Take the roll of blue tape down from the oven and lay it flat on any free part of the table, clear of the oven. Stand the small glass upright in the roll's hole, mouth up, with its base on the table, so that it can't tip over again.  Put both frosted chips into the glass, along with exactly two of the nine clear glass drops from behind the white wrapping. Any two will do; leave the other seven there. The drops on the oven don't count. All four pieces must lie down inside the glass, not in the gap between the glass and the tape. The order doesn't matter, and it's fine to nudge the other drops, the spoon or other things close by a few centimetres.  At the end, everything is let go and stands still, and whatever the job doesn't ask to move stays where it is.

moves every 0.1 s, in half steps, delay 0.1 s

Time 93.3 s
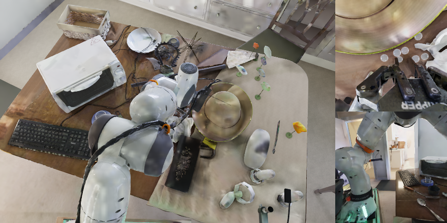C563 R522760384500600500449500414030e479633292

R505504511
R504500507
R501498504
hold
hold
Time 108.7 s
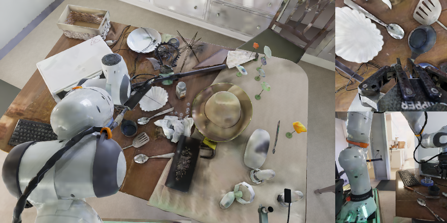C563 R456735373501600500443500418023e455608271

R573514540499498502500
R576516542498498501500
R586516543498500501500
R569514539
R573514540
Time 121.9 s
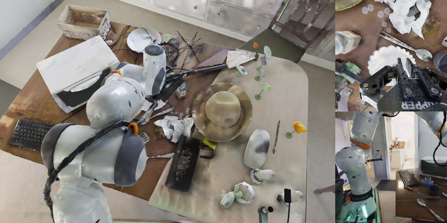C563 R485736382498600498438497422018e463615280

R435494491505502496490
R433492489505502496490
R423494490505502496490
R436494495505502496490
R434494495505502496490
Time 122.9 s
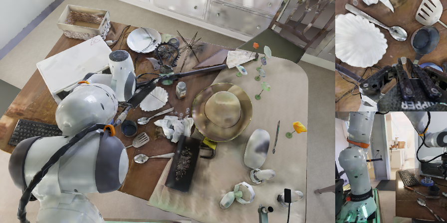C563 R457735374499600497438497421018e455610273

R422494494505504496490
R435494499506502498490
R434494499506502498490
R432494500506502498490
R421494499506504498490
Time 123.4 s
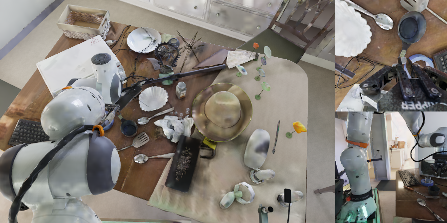C563 R442735371499600497438497422018e451608271

R434494501508502498490
R430500501508502498490
R434506501506502498490
R434512501506504498490
R441512506506502498490
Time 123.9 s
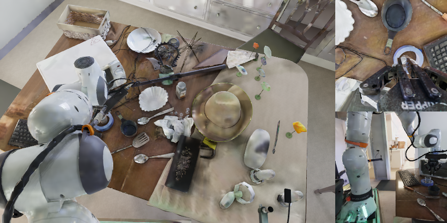C563 R428736367499600497438497422018e448607270

R455520510506502498490
R469526515506502498490
R479530520506504498490
R484532523506504498490
R484532525506502498490
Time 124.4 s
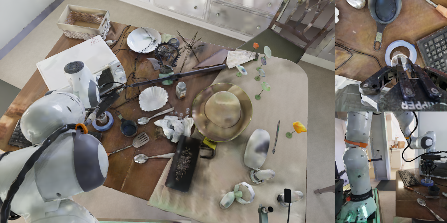C563 R421738364500600497438498422018e445608270

R484528525506502500490
R484526525506502500490
R484524525
R486524525
R488518526
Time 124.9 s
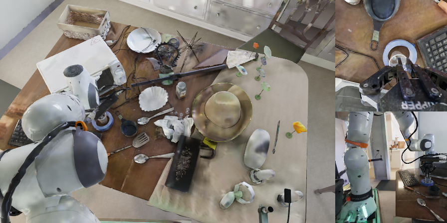C563 R419742364500600498438498422018e445609271

R491514527
R493510527
R493508529
R493508529
R493508529
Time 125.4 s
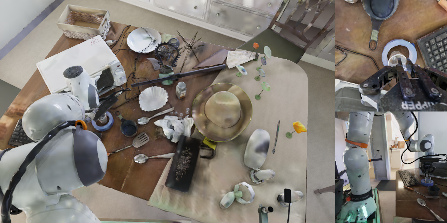C563 R418743364500600498438499422018e444609272

R494508524
R495506520
R498504515
R499502511
R502500506
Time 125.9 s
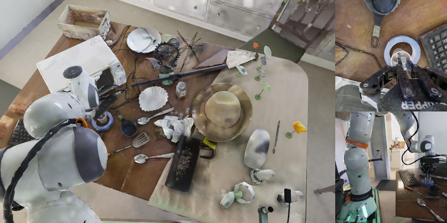C563 R417744367500600500437500422018e444610274

hold
R504498499
R503498497
R503498495
R501498496
R501498496
R501498496
R501498496
R501498496
R501498496
R501498496
R501498496
R501498496
R501498496
R503502495
R503504495
R503508495498500499490
R503512495
R501514496
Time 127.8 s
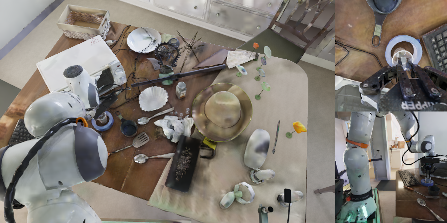C563 R418745367500600500437500422018e444611274

R501516498496500499490
R499516498
R500514500
R499512502498500501514
R499510504
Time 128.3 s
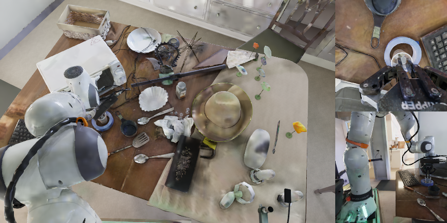C563 R418746366500600499437499422018e444611275

R499508504
R497508505500500500494
R498506507500500500488
R499506504500500500491
R499506504
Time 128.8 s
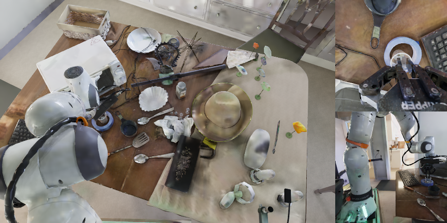C563 R418746366500600499437499422020e443611275

R499502504
R499498504
R499496504
R501496502
hold
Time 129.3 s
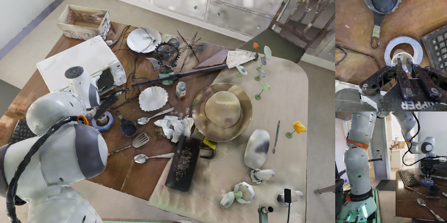C563 R418747367500600498437499422019e443612276

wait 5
R500496500500500500494
R500494500500500500494
R500470500500500500495
R499446498
R501404496500500500532
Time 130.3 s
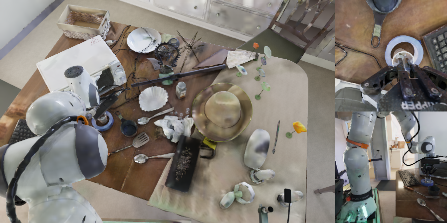C563 R417745368500600499437500422013e444611274

R502372491498500501532
R501394489498500501532
R500428485498500501524
R498470484496500501515
R498496484494500502506
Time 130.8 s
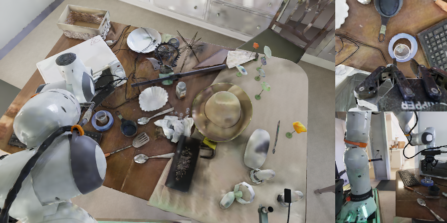C563 R418729369501600501437501422045e445607268

R496506485
R496506486
R495506489
R494504491
R495504495
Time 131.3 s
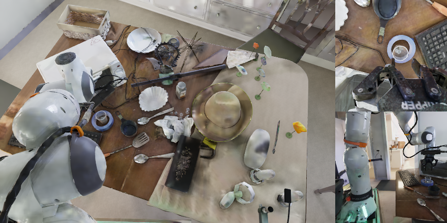C563 R418729367501600499437500423045e445606267

R497502497
hold
hold
hold
hold
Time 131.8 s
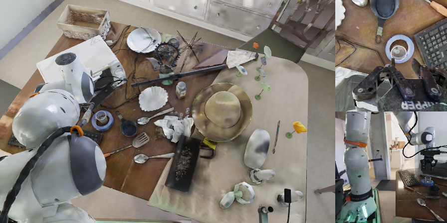C563 R417730367500600498437499423045e445606267

hold
hold
hold
hold
hold
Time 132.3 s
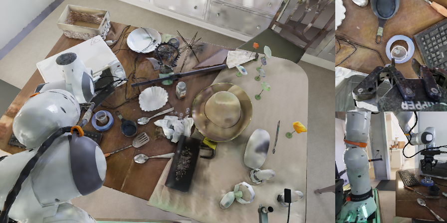C563 R418730367500600498437499422045e445606267

hold
hold
hold
hold
hold
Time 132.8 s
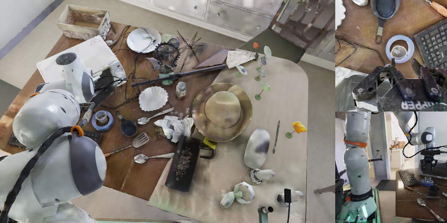C563 R418730367500600498437498422045e445606267

done
